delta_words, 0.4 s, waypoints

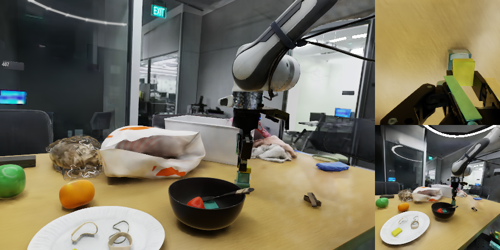R 174 200 687, 1 100 0, -7 0 -100, 26. Camera 279, 1 13 99, 100 -6 0

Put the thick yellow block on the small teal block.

R left 2 up 2 near 3 tipleft 1 close 26
